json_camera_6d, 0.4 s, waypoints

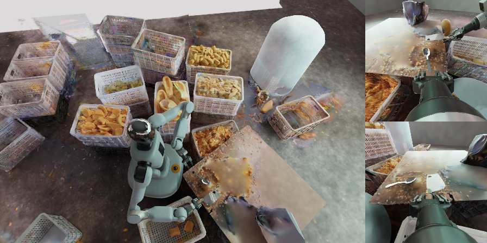R 175 701 1649, 64 -8 77, 56 73 -39, 29. L 80 439 1765, 45 79 41, -73 59 -34, 39. Camera 1829, 0 -49 -87
{"right": {"position": [0.175, 0.701, 1.649], "rotation": [0.526, -0.681, -0.509, 0.564, 0.728, -0.391], "gripper": 0.029}, "left": {"position": [0.080, 0.439, 1.765], "rotation": [0.513, 0.144, -0.846, -0.730, 0.591, -0.342], "gripper": 0.039}}

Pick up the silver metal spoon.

{"right": {"position": [0.248, 0.664, 1.687], "rotation": [0.495, -0.710, -0.501, 0.599, 0.696, -0.396], "gripper": 0.000}, "left": {"position": [0.080, 0.439, 1.765], "rotation": [0.513, 0.144, -0.846, -0.730, 0.591, -0.342], "gripper": 0.040}}
